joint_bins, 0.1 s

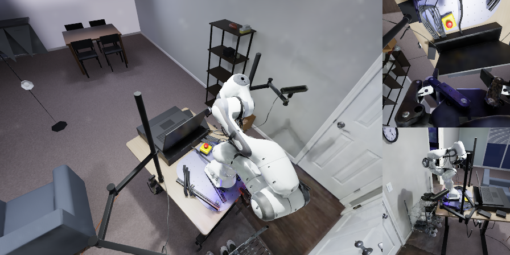R joints 156 -88 4 -162 7 100 -7, 63 225 460, 12 43 -89, -96 27 1, 87. Camera -542 -226 1141, 47 49 -73, 73 -68 0

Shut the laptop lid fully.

128 129 128 127 128 129 128 254
